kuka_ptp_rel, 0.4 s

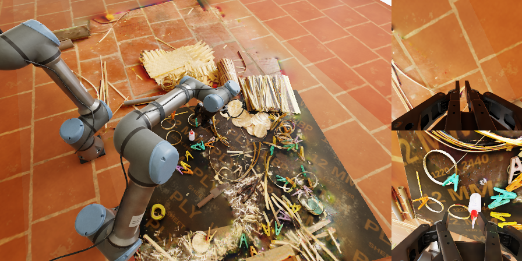R joints -63 -131 -65 -96 113 18, 596 49 115, -49 19 -85, 1 -97 -23, 56. L joints 30 -105 -80 -85 90 -121, -183 812 278, 0 0 -100, -86 50 0, 12. Camera 311 -507 1051, 23 47 -85, 89 -45 0

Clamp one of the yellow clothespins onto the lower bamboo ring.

R: PTP_REL {A1 -0.46, A2 8.55, A3 -11.48, A4 10.44, A5 -1.38, A6 -10.59}
R: GRIP(47.6)
L: GRIP(11.3)
